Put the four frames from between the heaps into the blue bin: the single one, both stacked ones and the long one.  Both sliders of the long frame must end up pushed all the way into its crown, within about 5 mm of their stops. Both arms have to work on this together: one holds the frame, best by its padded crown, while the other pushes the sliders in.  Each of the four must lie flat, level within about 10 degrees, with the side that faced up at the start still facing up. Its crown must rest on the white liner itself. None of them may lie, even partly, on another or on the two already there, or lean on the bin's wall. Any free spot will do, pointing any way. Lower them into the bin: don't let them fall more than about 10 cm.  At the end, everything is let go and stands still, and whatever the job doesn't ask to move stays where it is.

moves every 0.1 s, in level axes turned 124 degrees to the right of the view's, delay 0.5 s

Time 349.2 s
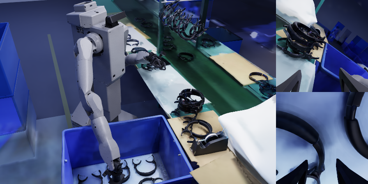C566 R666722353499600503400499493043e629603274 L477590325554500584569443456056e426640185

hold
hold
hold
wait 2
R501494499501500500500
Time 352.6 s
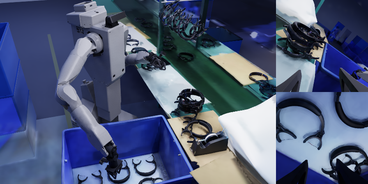C566 R667690354499599516400500493043e659579253 L477590325554500584569443456056e426640185

done
